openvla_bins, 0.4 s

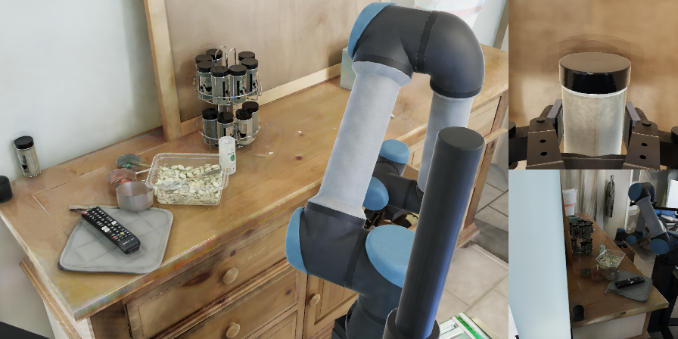R 322 172 1534, -9 76 65, -77 36 -53, 40. Camera 1083, 0 -82 -57

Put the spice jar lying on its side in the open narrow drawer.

128 128 129 128 128 128 62
